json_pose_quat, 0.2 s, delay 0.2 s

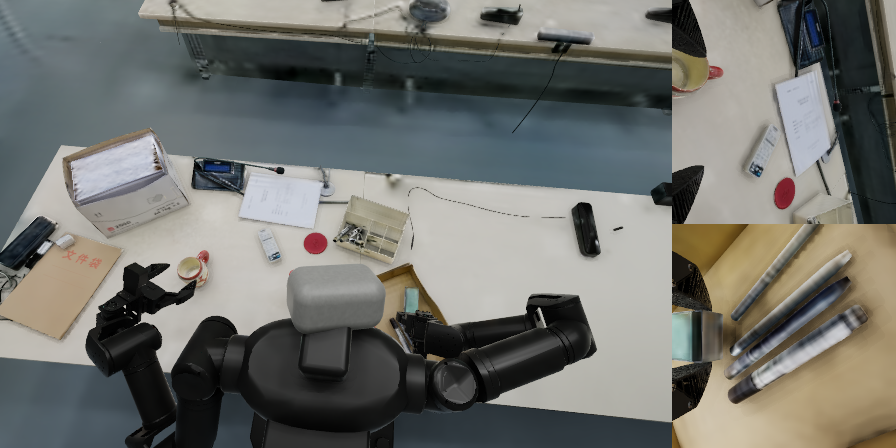R 266 -256 42, 41 -1 -91, 2 100 0, 46. L 270 447 238, 76 -30 -58, -39 -92 -4, 92. Camera -86 -15 1304, 47 3 -88, 10 -99 2
{"right": {"position": [0.266, -0.256, 0.042], "rotation": [0.212, 0.010, 0.977, -0.001], "gripper": 0.046}, "left": {"position": [0.270, 0.447, 0.238], "rotation": [0.074, 0.870, -0.185, 0.451], "gripper": 0.092}}

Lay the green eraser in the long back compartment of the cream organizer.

{"right": {"position": [0.300, -0.218, 0.106], "rotation": [0.203, 0.141, 0.962, 0.113], "gripper": 0.026}}
